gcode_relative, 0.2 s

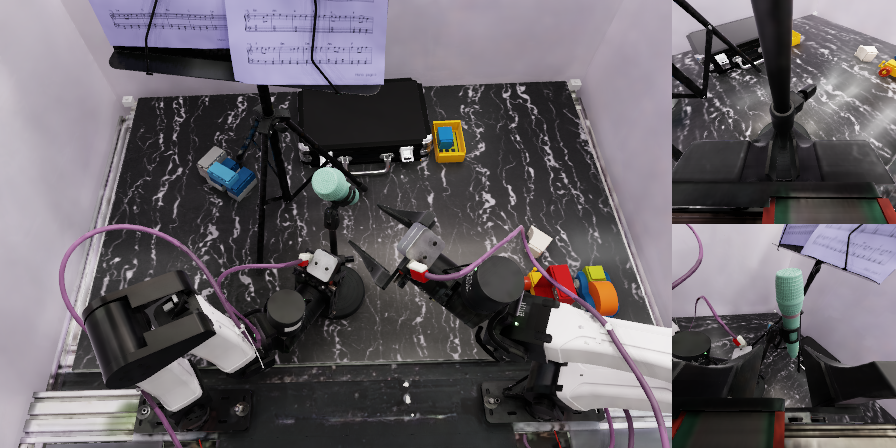R 192 -11 310, 61 77 19, 68 -63 36, 65. L 232 41 80, 82 -55 -17, -56 -83 -2, 15. Camera -176 22 945, 51 2 -86, -2 -100 -4

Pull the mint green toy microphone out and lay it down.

T1 G91 G1 X2.7 Y3.7 Z1.6 A-0.1 B0.1 C0.4 S65.8
T2 G91 G1 X0.0 Y0.0 Z0.0 A0.0 B0.0 C0.0 S0.0
